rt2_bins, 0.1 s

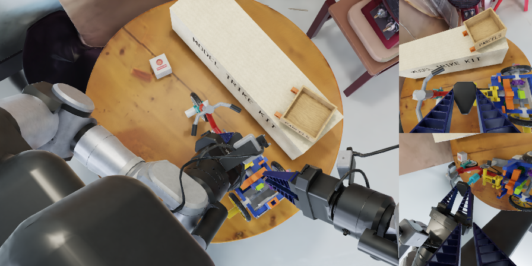R 316 -70 316, -23 78 -58, -14 -61 -78, 21. L 326 27 248, 69 11 -71, -10 -96 -25, 36. Camera 166 -33 1312, 11 12 -99, 74 -67 0

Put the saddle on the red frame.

0 128 128 128 128 128 128 202 128 129 125 128 128 128 254
